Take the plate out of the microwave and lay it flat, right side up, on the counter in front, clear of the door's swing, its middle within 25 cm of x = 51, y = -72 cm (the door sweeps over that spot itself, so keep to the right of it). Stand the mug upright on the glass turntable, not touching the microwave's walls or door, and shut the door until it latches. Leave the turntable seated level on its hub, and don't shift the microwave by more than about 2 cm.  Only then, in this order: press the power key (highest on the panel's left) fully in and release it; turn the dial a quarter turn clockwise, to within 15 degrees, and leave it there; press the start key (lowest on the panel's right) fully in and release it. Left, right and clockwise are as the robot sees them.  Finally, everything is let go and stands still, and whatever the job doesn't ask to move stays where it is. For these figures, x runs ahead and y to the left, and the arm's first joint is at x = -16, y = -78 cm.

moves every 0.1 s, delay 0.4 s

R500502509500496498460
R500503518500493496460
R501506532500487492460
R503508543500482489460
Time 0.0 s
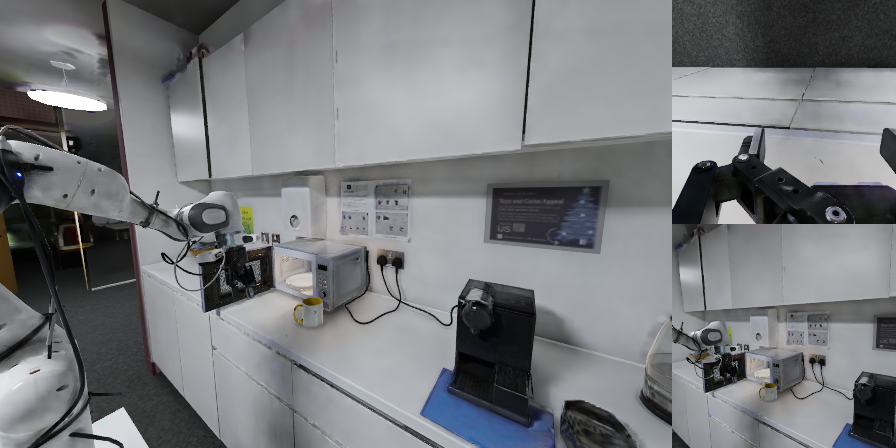C508 R425587437519597488425522562088e347501346

R504507538500484490460
R504508540500483490465
R506507543500482489475
R506505538500484491484
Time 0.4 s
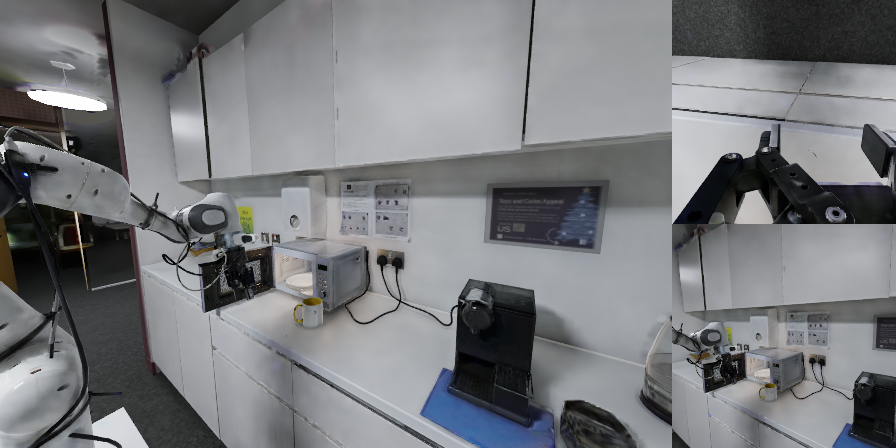C508 R424588442524597490422525557061e348501348

R505506542500483490494
R506505546500481489500
R506503541500484491500
R504504544500483491500
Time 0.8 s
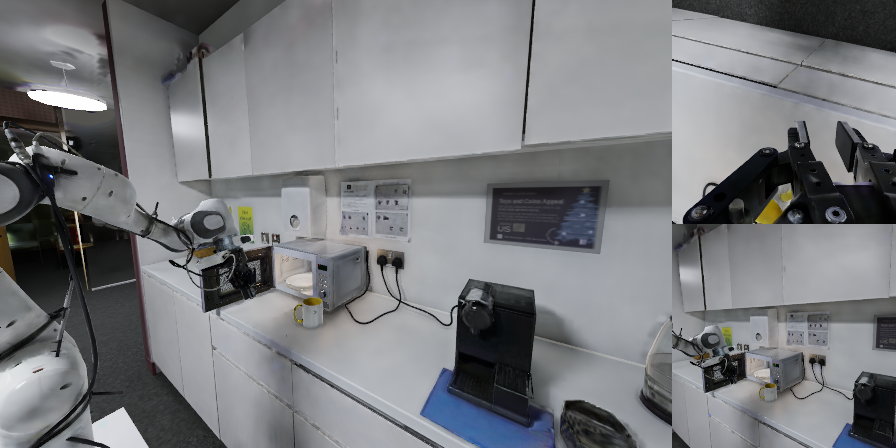C508 R424591455536593495416534542021e351500353

R505504548501482490500
R505503543501484491500
R504505545501483490500
R505505548501482489500
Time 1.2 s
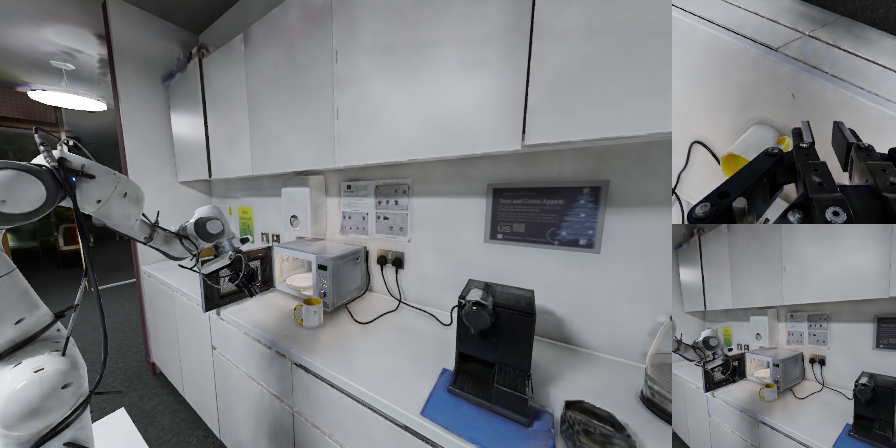C508 R425594465545589502414542529022e353500358

R504504543501485491500
R504505546501485491500
R505505550502484490500
R505504544502486491500
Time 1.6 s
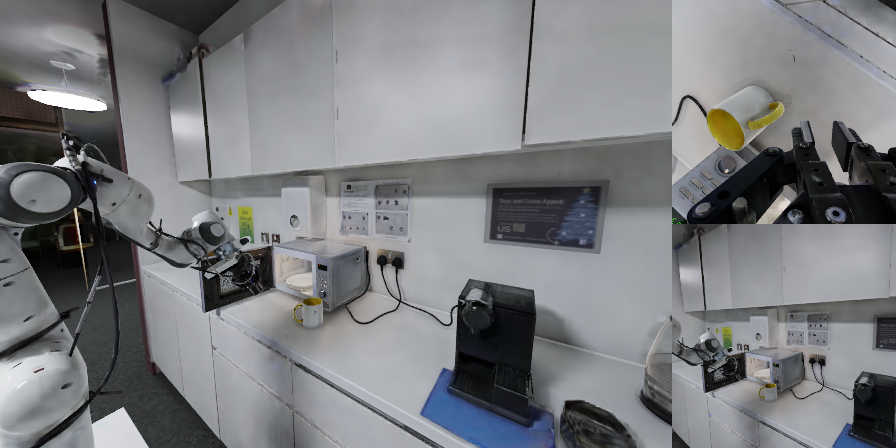C508 R425595477553584511415551513022e357500364

R504506547502485491500
R505506550502484490500
R505504545502486492500
R504506547502485492500
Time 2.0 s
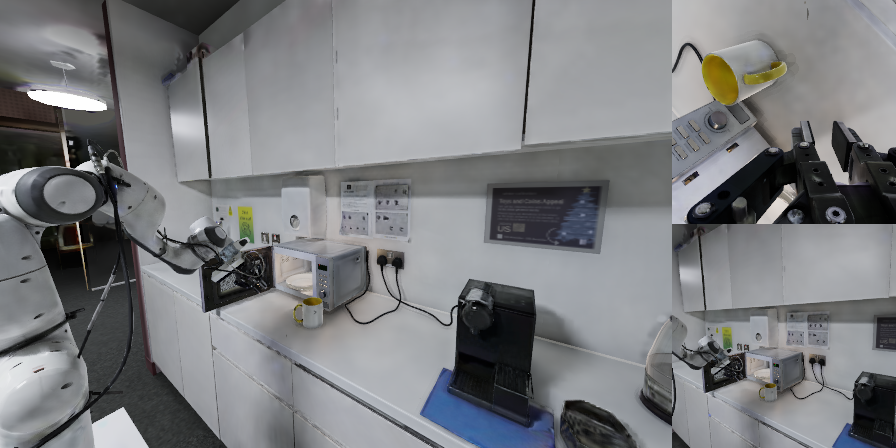C508 R425597487558580519419558501022e360501369

R504506551503483491500
R504504545503486492500
R503506548503485492500
R502506552502483491500
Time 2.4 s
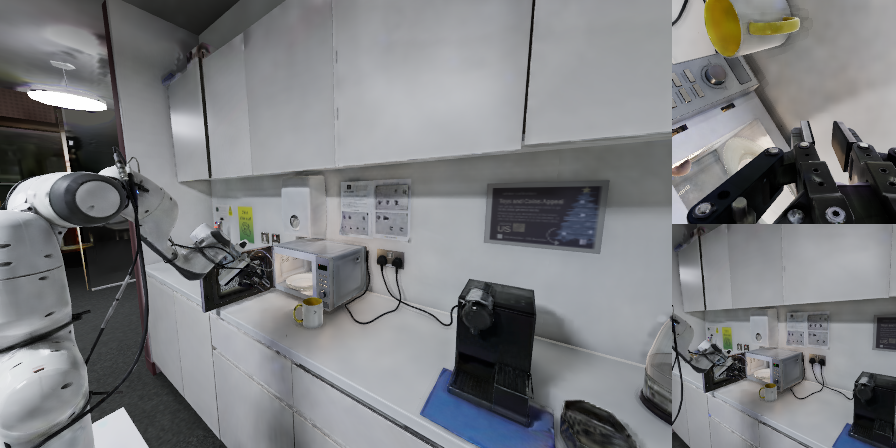C508 R425600499561573529427567487022e366503377

R501504546502485492500
R500506549502484492500
R500505550503484492500
R500504547503485492500
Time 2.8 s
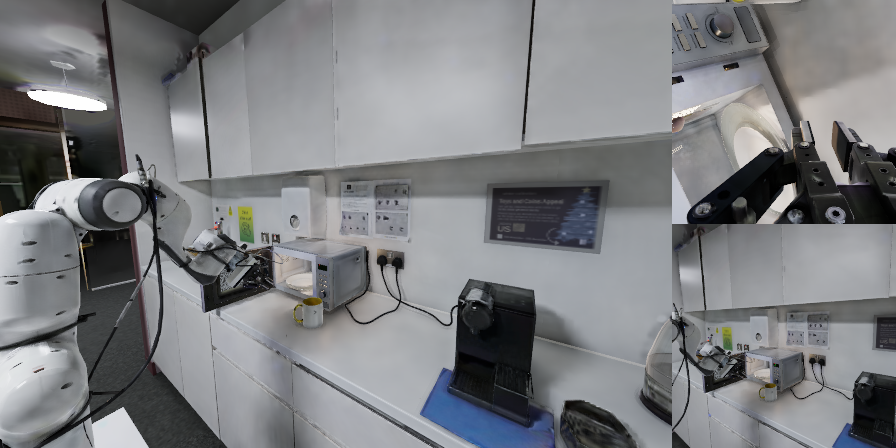C508 R426602511563567540437574476022e371505384

R501504543503487493500
R502504538502488494500
R502502534502489496500
R502501529502491497500
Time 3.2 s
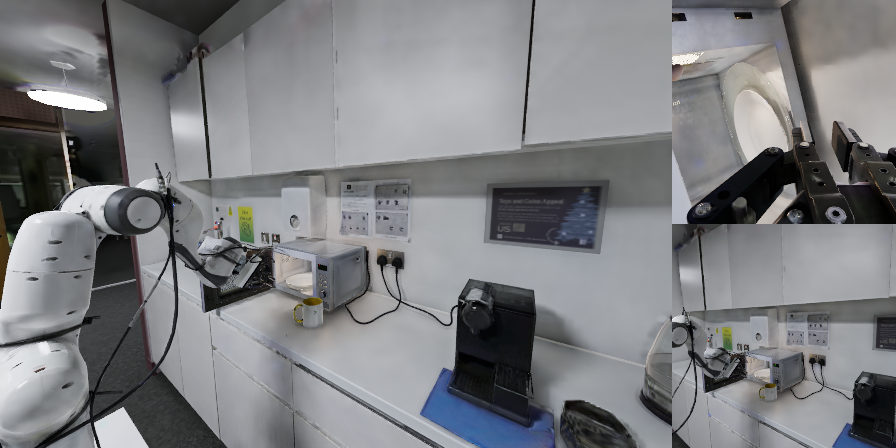C508 R426604522562561549448579468022e375509390

R502500525502492497500
R501500522502493497500
R500499520502494497500
R500499519502494498500
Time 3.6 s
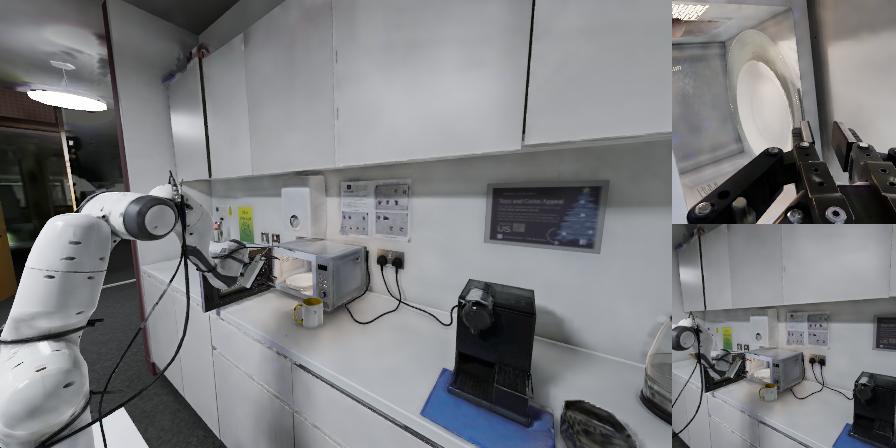C508 R426605530560558555455582463022e378512395

R500499519502494498500
R501499517502495499500
R501498514502496499500
R501498511502497500500
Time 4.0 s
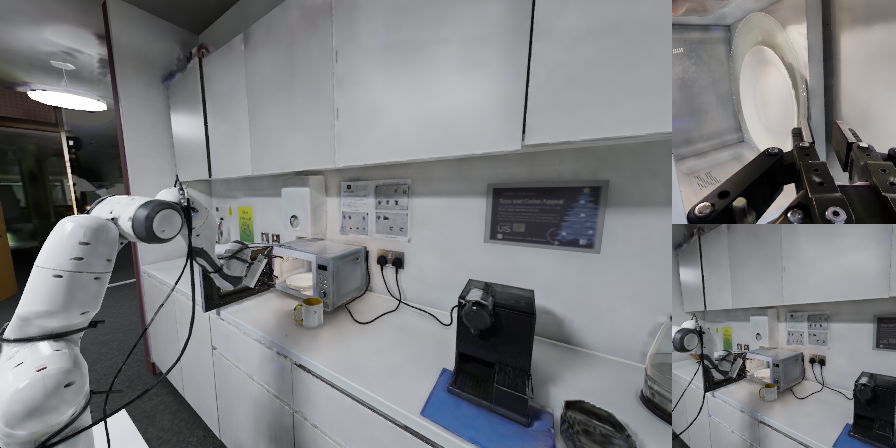C508 R426606534559556558461583461022e380514398

R500497509502498500500
R500497507
R500497507
R501497506
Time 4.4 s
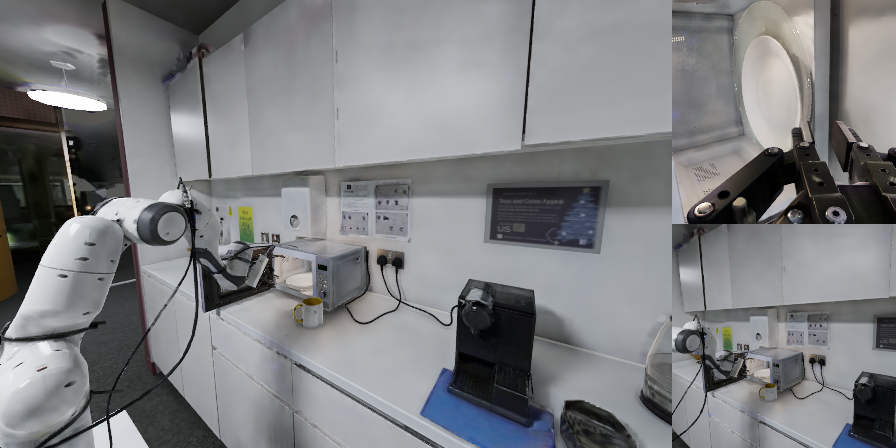C508 R426607537558555560463584460022e381516399

R501497505
R501499504
R500500502
hold
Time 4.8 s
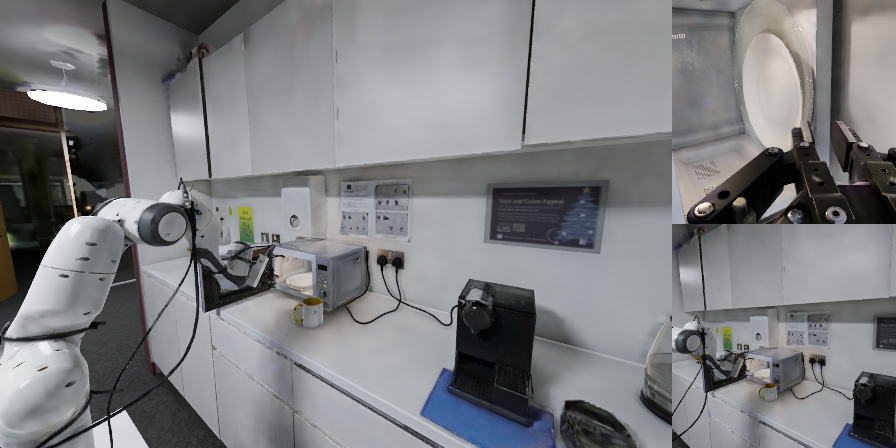C508 R426606538558554561464584460022e381516400

hold
hold
hold
hold
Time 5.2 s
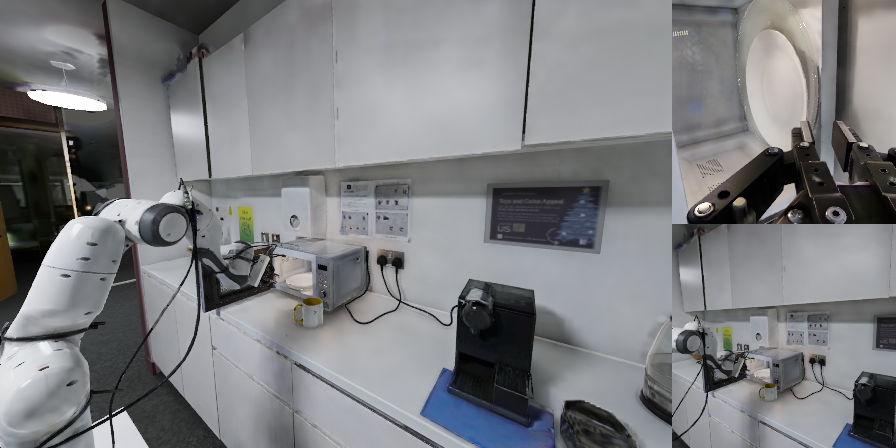C508 R426606539557554562464584461022e381517401

R504506507499500502500
R508512514497500503500
R513522523494500505500
R516530531492500507500
R516530531492500507500
R517527532493499506500
R518524532494499505500
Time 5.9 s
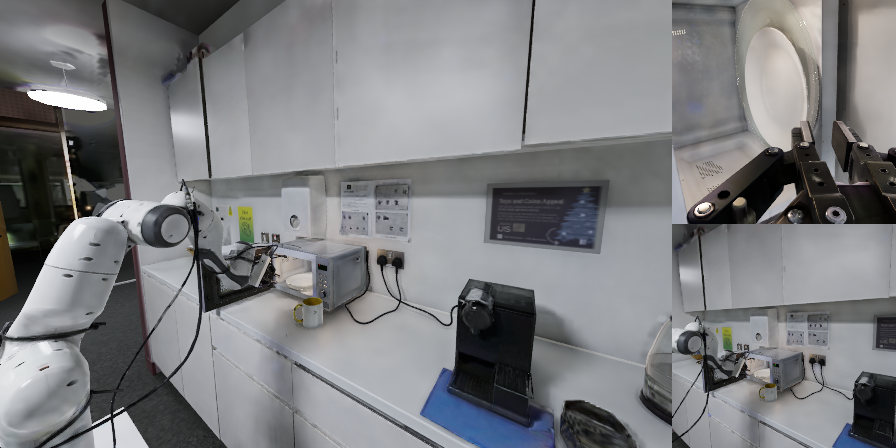C508 R427608541556555561462583460022e383519403

R517516529496499503500
R516511526497499502500
R512507518
R507504511
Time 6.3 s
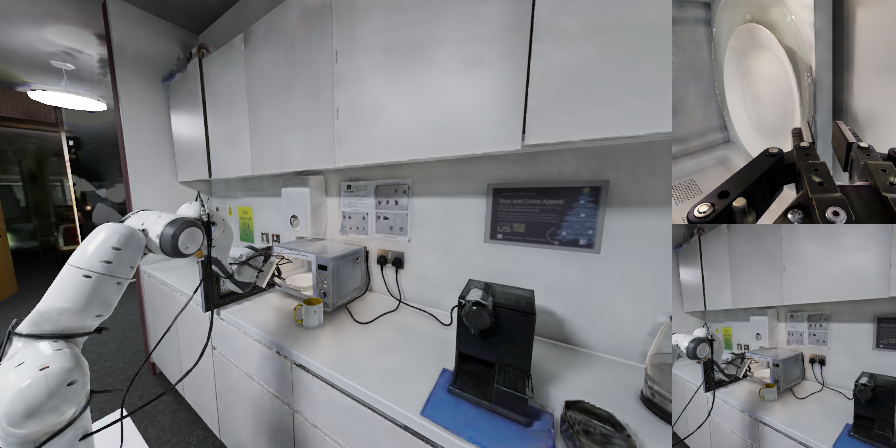C508 R432615548554562557457579456022e387526409

R504502505
R501501502
hold
hold
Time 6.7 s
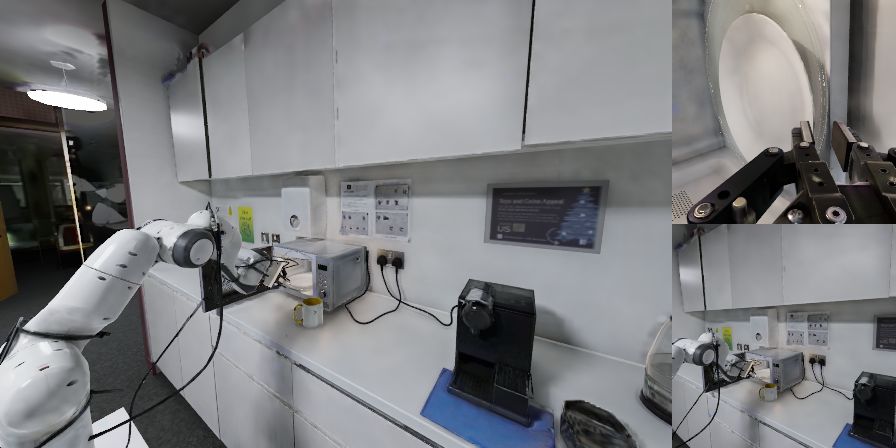C508 R436618554553563557457578454022e390533414

R505502501
R508502504
R509502507
R510502509
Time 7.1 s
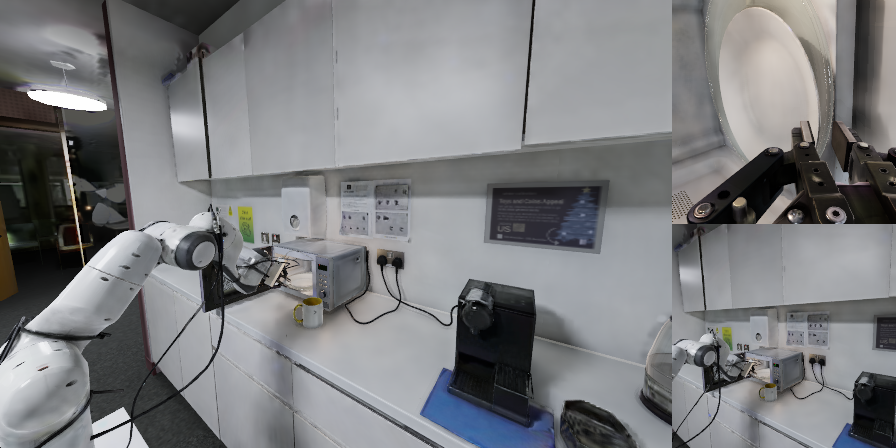C508 R436618556552564557456577454022e391534414

R509502511
R509503511
R509504512501500499500
R510504512502500498500
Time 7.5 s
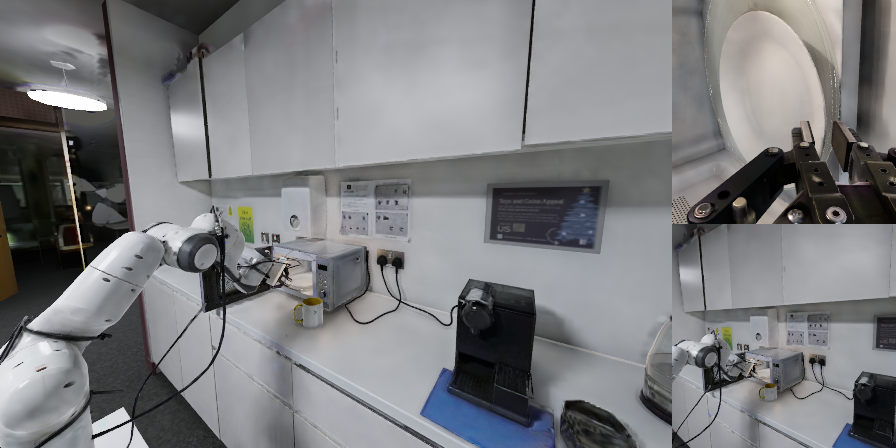C508 R438618557552565556456576453022e392536415

R510505512503500497500
R510506512503500496500
R510507513504499495500
R509506514506500494500
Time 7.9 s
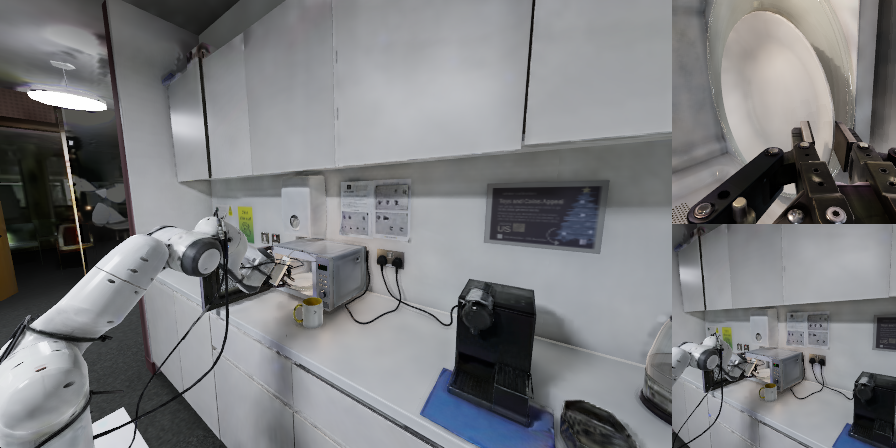C508 R441619559552564556456576453022e394539417

R508505513507500494500
R505504513508500494500
R501502510506499496500
R499501508505499497500
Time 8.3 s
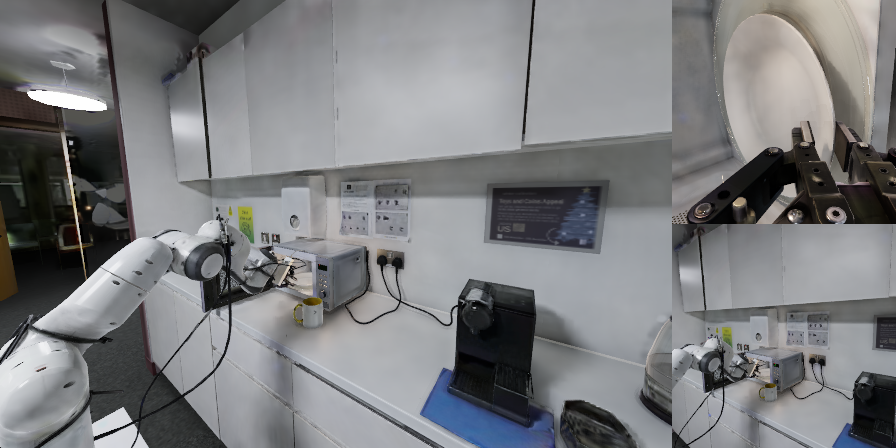C508 R444619562553562557458578454022e394542418

R497500506503499499479
R497500505503499499479
R497500504503499499482
R498497504503499499492
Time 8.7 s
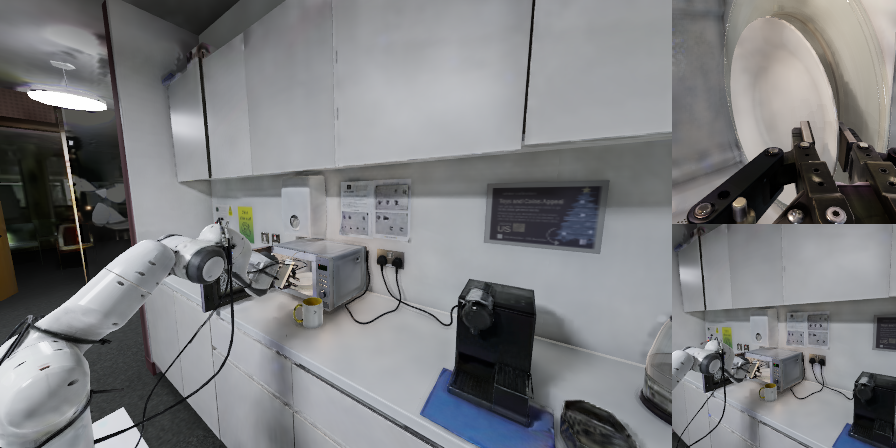C508 R446620564557557559461582458022e394545420

R498497503
R498500501
R498499501
R498499501
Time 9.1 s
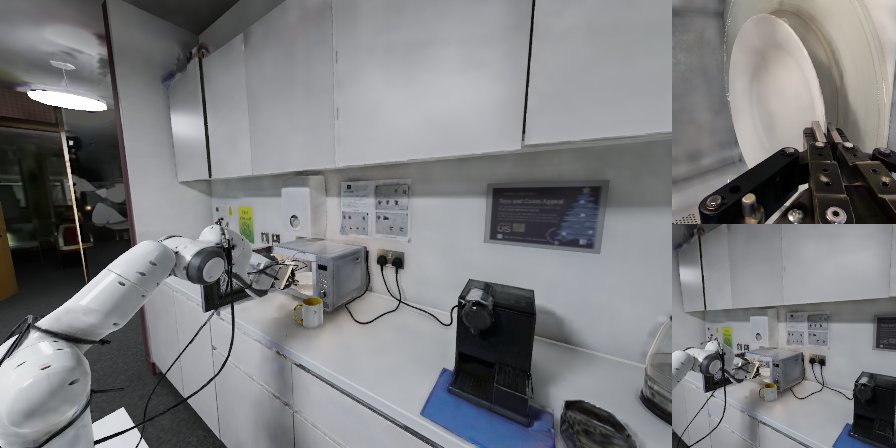C508 R446621565557556560462583458004e394546421

hold
hold
hold
R499493498501500499497
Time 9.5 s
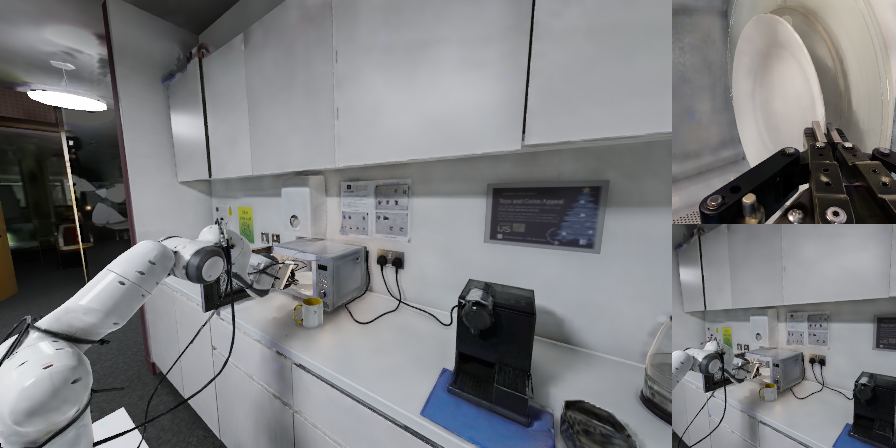C508 R446621565557555561462583460004e393546421

R498487497
R498482496502500498497
R498478494502501497497
R500478493502501497497
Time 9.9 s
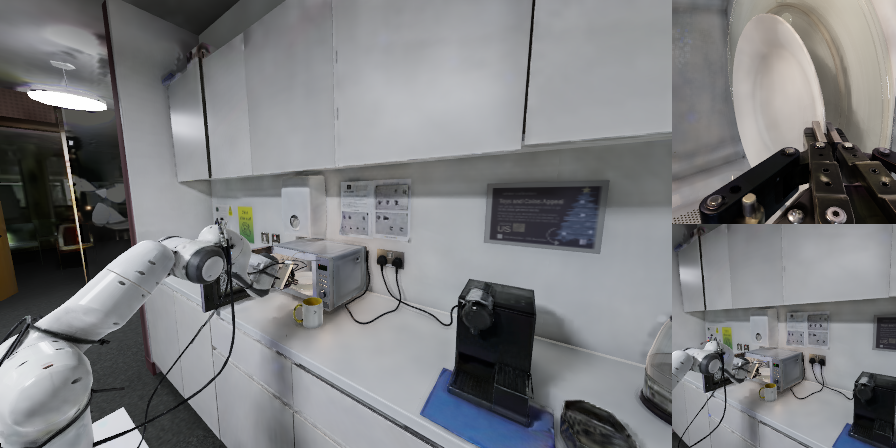C508 R445621565557555561462584460004e393546421

R501481492
R502485491
R502488490
R502489490
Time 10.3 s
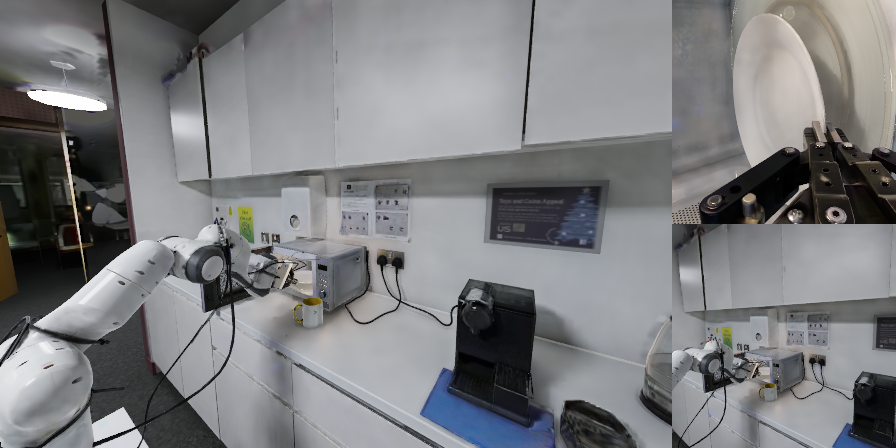C508 R444619566556553563463585461004e393546421

R501490491
R500492493
R500496495
R500500498
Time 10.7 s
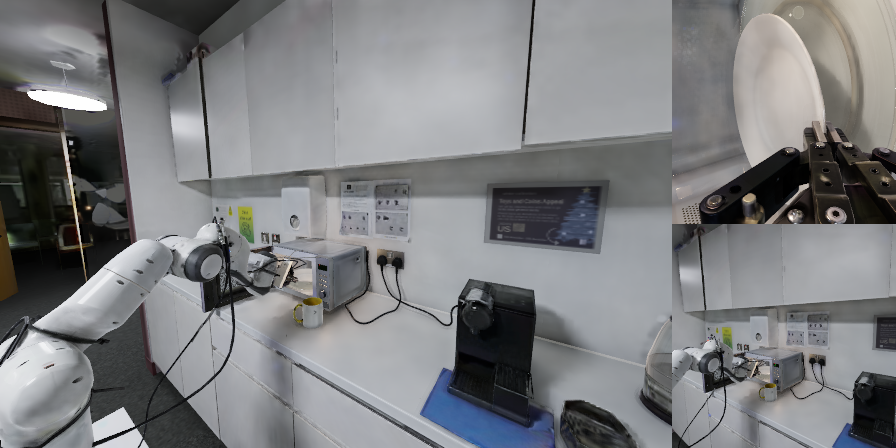C508 R444617566557552563464585463004e392545421

R500502500
R501503501
R501502502
R502501502
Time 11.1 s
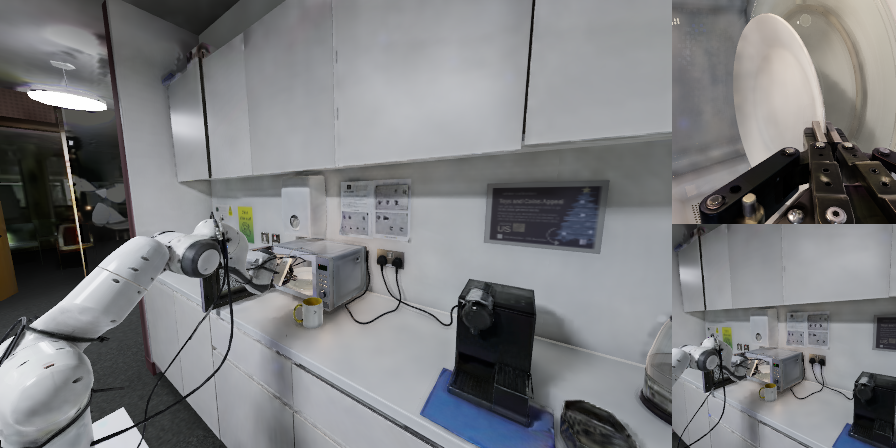C508 R444614564558552563464586462004e391541419

R502500502
R501500503
R501500503
R500500503
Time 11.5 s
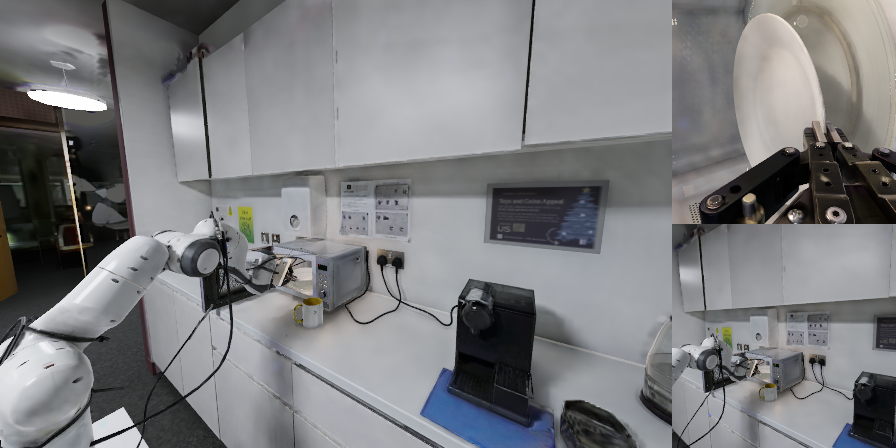C508 R444615563558552563464585462004e391541419

R500500503
R500500503
R500500503
R500500503
R500501503
R500501502
R500502502
R500502502
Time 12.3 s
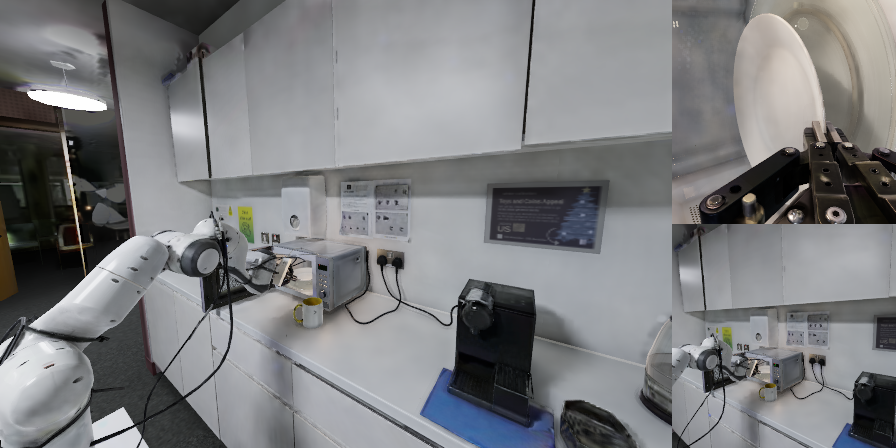C508 R445615563558552563464585462004e391541419

hold
hold
hold
hold
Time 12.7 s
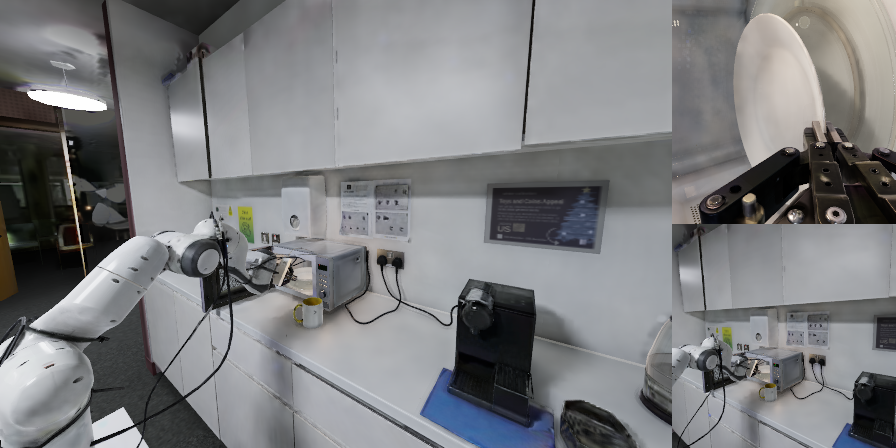C508 R445615564558552563464585462004e391541419

hold
hold
R492497489
R485495478
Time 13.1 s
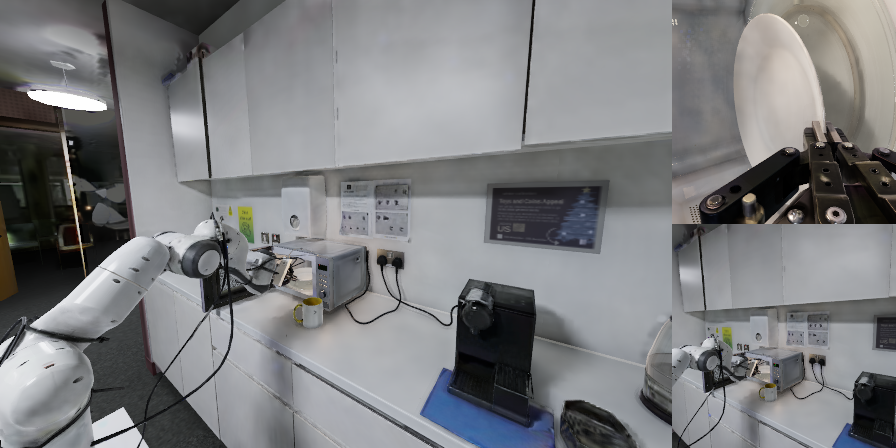C508 R445615564558552563464586463004e391541419

R476492466499501500497
R470488455
R468484447498503500497
R475484451498504500497
R476485448498504500497
R476486445498504500497
R473487441498504500497
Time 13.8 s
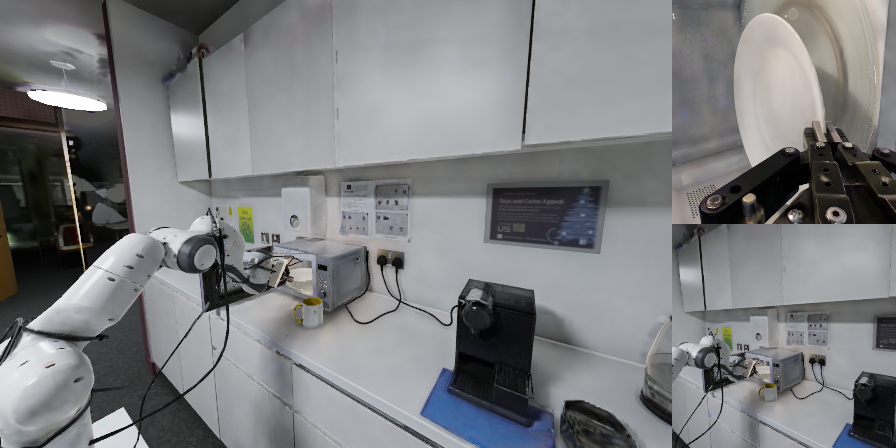C508 R438614560557552563464586463004e388536417

R479489448499503500497
R478487447499503500497
R477487445499503499497
R474486442499504499497
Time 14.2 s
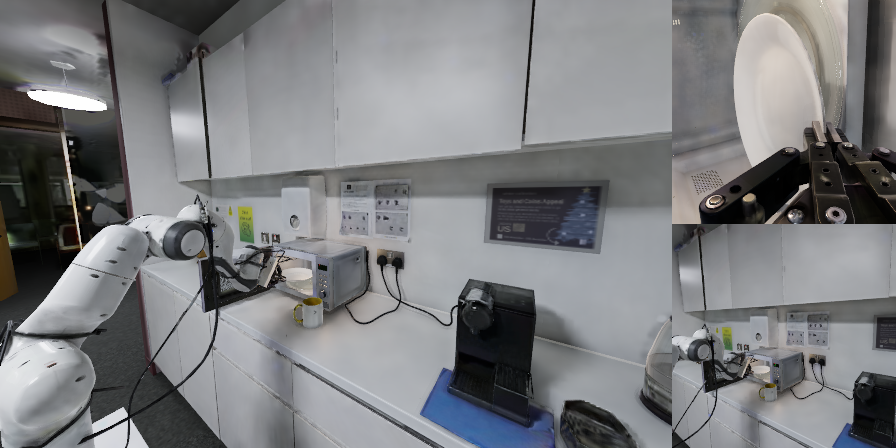C508 R431611552558553562463585463004e384527411

R478488449499504499497
R479486446499504499497
R481486443499505500497
R481486438499505500497
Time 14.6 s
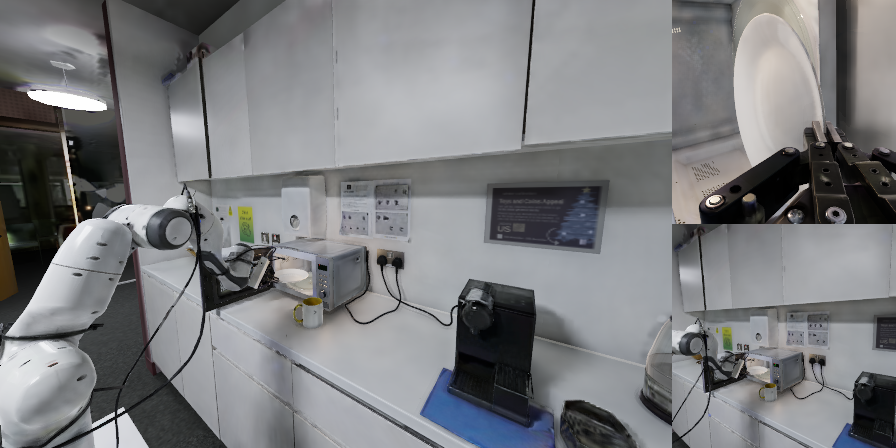C508 R425609542559553561462585463004e380519405

R486488445499505500497
R491489442499506500497
R495489438500508500497
R498490433500509501497
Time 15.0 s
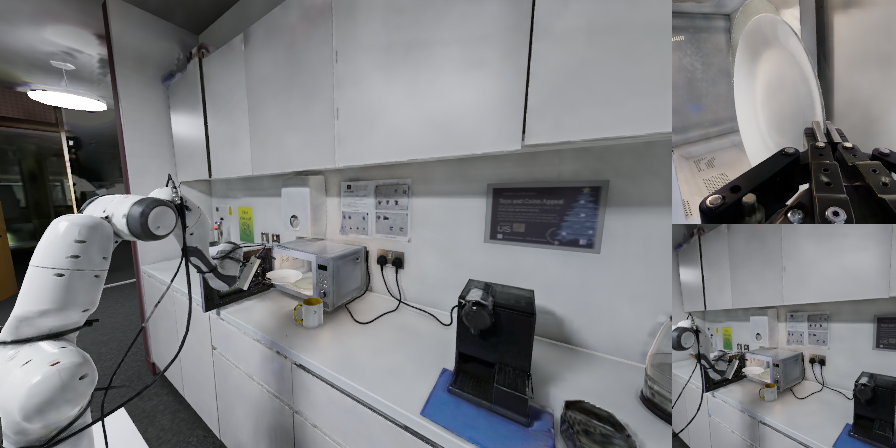C508 R418606533560553560462585463004e375513397

R498491442500508501497
R506491441499508501497
R514491439499509501497
R520492436499511501497
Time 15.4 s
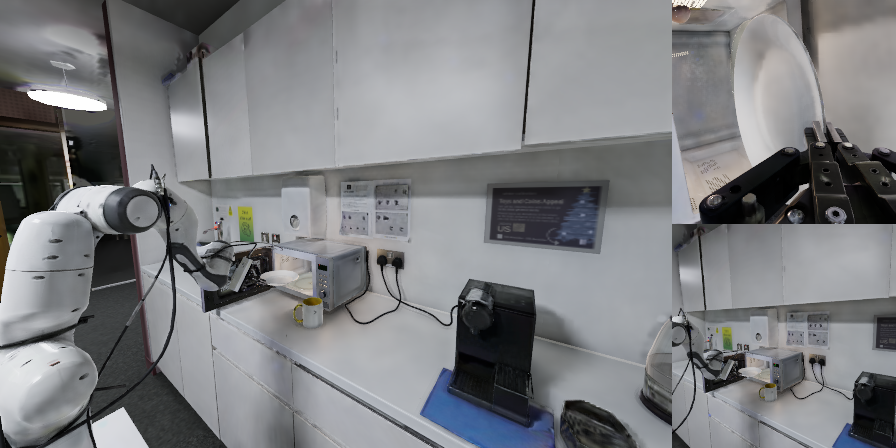C508 R415604520563553557460585464004e370507388

R517494445500509500497
R520494446500509500497
R524495446500510501497
R530496444500511501497
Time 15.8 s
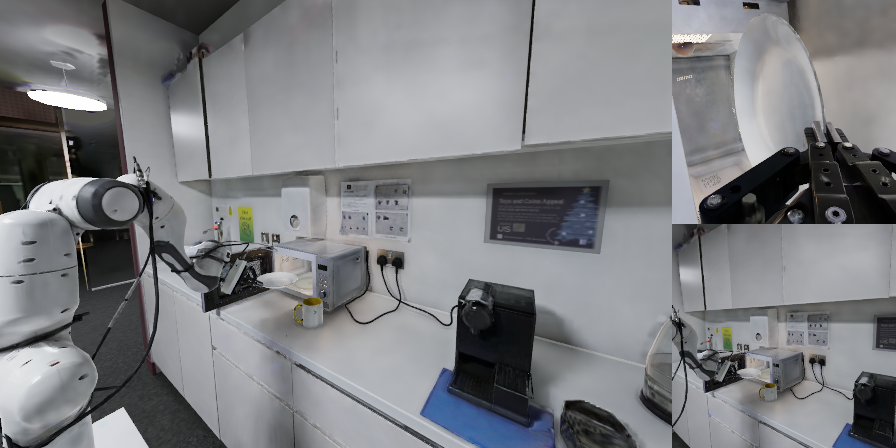C508 R418602508566554553458584467004e366504380

R524496452500509501497
R524496452500509501497
R525497452501509501497
R529497448501510501497
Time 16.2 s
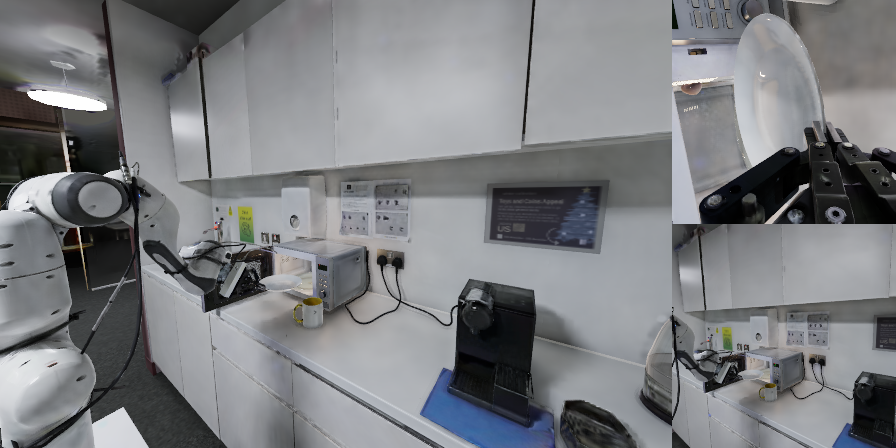C508 R423601499569554548456584469004e365502375

R523497455501509501497
R523496454501509501497
R524496454501509501497
R527497450501509501497
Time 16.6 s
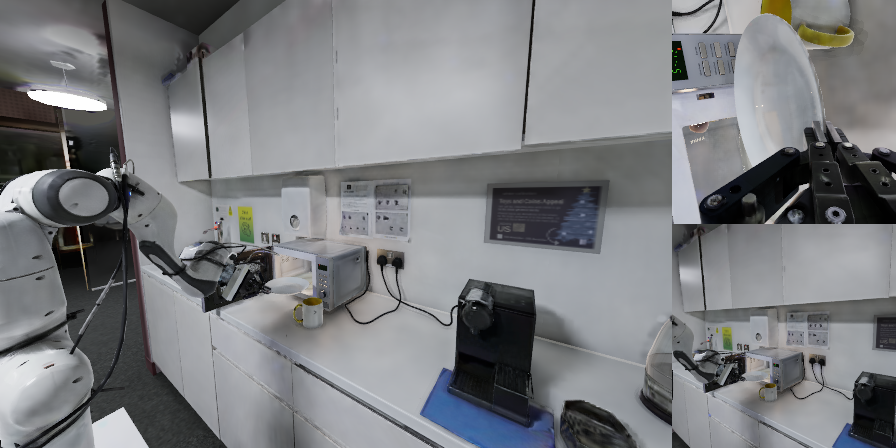C508 R433601489573554542454584473004e364501370

R521497456501508501497
R522497455501508501497
R522497455501508501497
R526497452501509501497
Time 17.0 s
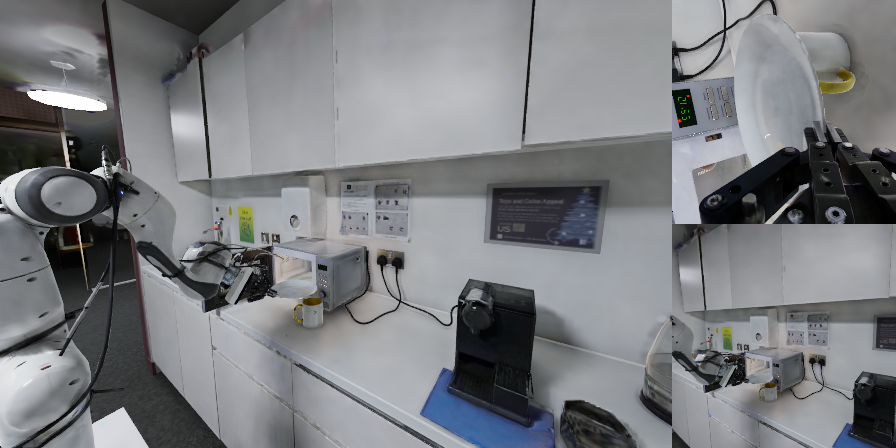C508 R442601480576553536452584477004e363500367

R520497458501507501497
R520497457501507501497
R521497457500507501497
R525497453500507500497
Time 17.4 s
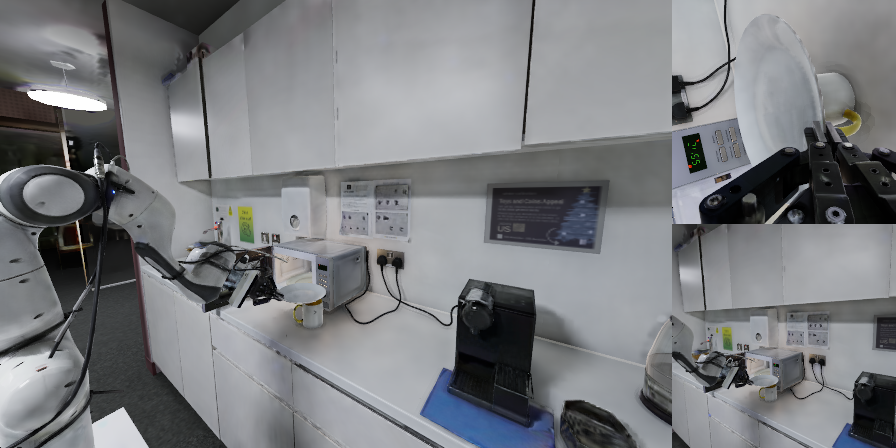C508 R449600472579554530450584480004e363500365

R519498460500506500497
R519502459500506501497
R519507459501506501497
R521509458501506501497
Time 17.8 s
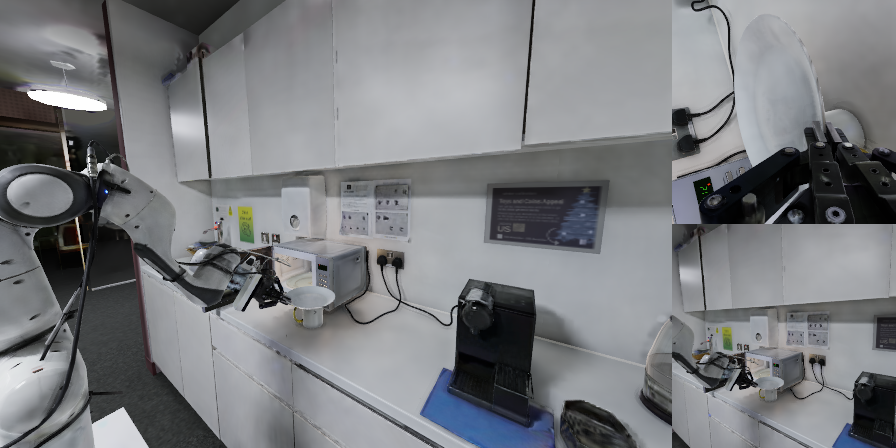C508 R458600463581554524449584485004e363500363

R515523466501505501497
R507537477501503502497
R500541487501502502497
R497547493501502503497
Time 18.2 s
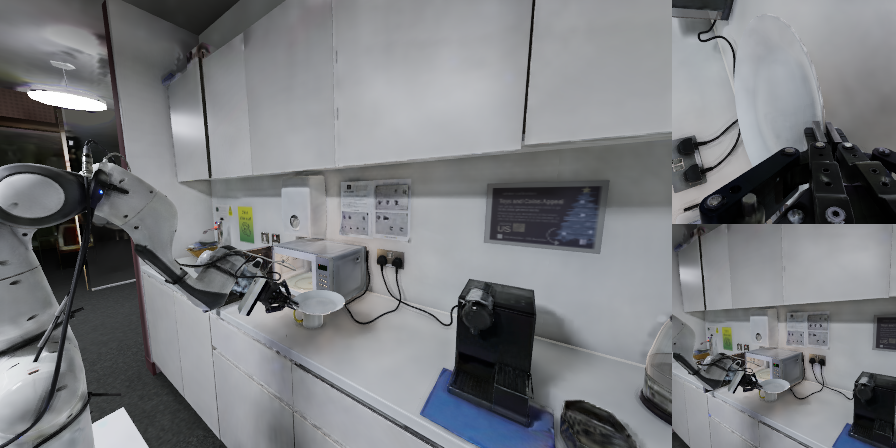C508 R466600454583553518449585487004e364500362

R498549495
R498542497
R499542501
R499542504
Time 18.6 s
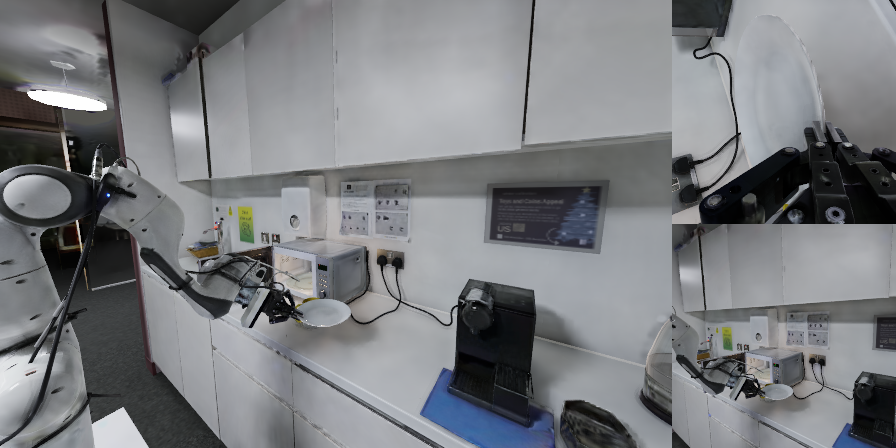C508 R469608448583553516448585489004e367501365

R499538506
R499534506
R499522504
R499512501
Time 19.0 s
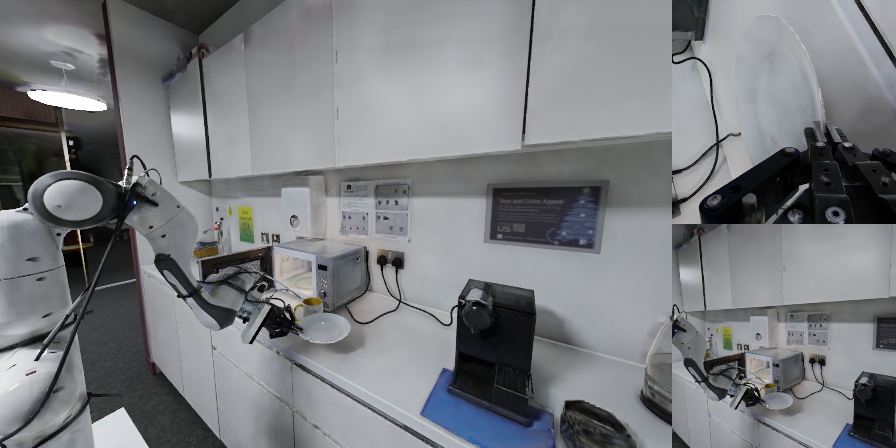C508 R469621448583554515447584490004e373502372

R499504498
R499500496
R498500495
R498500494
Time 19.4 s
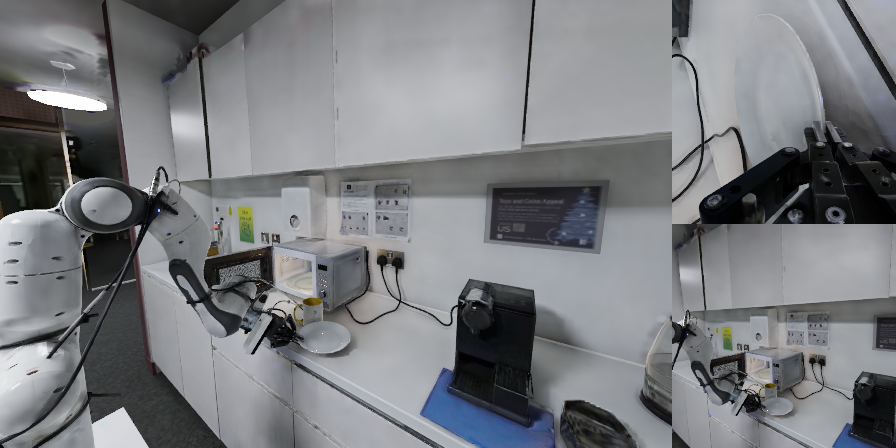C508 R469630450582554515446584490004e378505379

R497504494
R497508494
R497508495
R498507496
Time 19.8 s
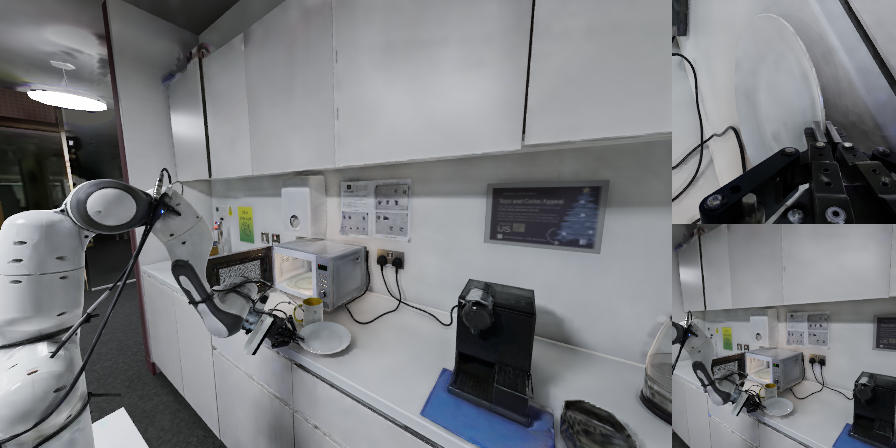C508 R469631451583554516447584491004e379506380

R499505497499500500514
R499503498499500500512
R498503498499500500510
R497504499
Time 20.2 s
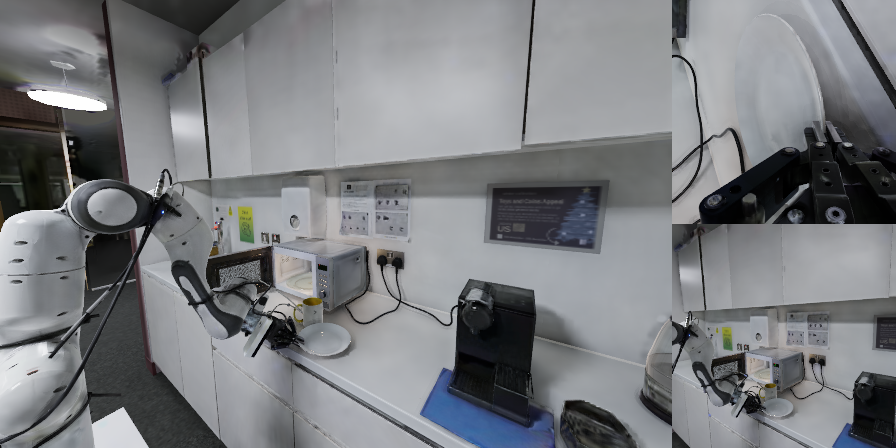C508 R469632450583554516447584491004e379506380

R497504498
R497504498
R498504498
R498503498
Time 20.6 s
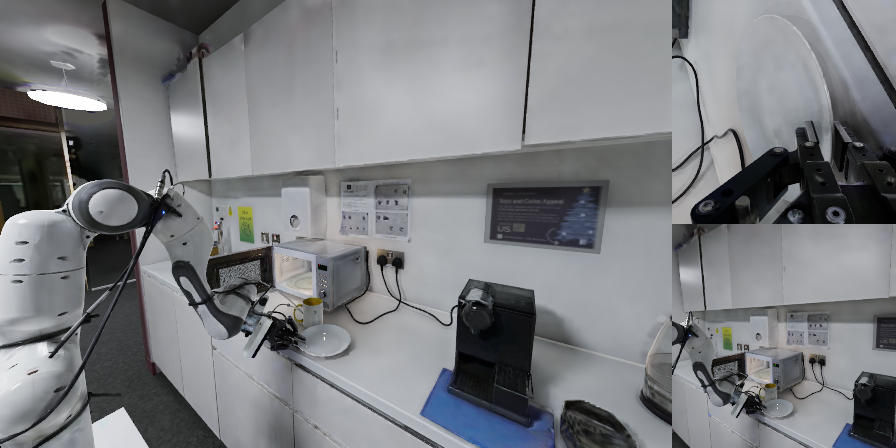C508 R469632450583553515448585491016e379506380

R499503498
R499502499
hold
R492497498
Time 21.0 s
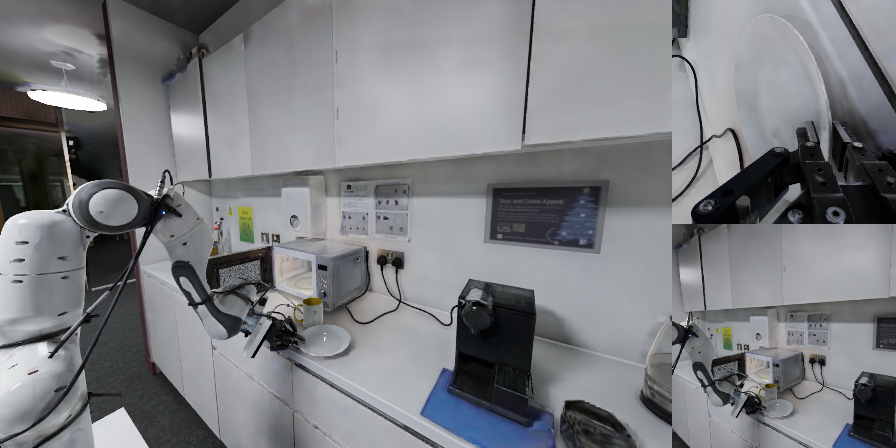C508 R469632450583553516447585490016e379506380

R485492497
R474484494
R466476492
R467472491
R472470490
R482476490
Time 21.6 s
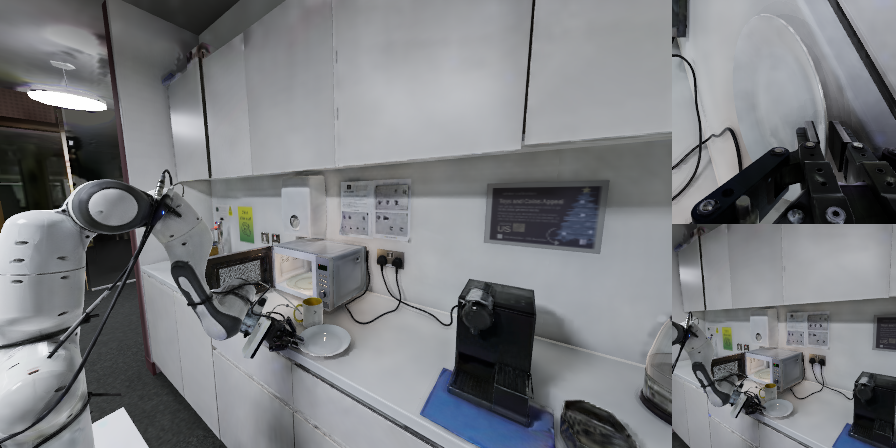C508 R467632450583554516447584491015e377505379

R490482491
R495488493
R498491495
R498493496
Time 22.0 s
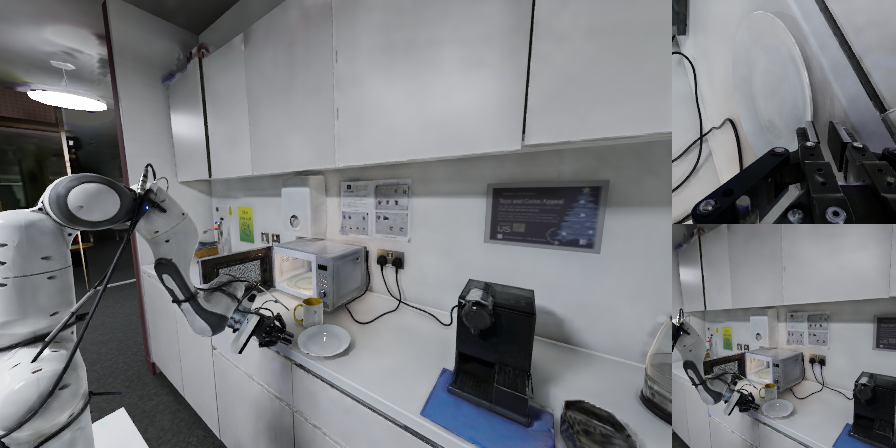C508 R458627449582554516446584491015e372503375

R499493496
R499493497
R499494498
R499496499
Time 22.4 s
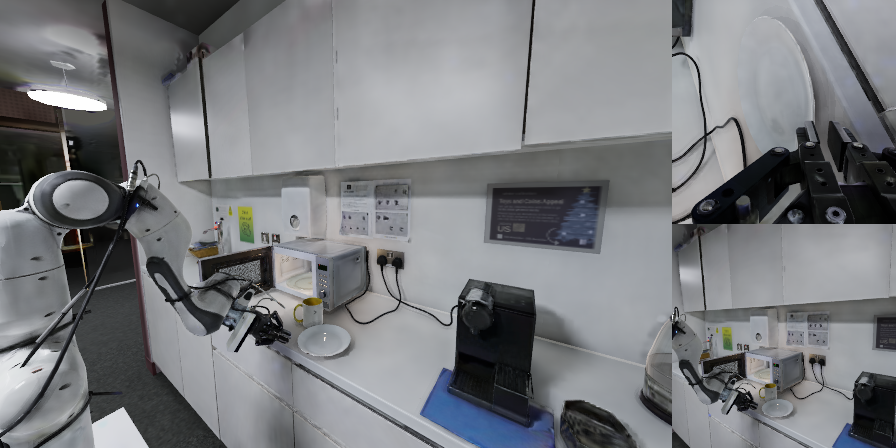C508 R457626448583554516447584491015e370502372

hold
hold
hold
R501502500
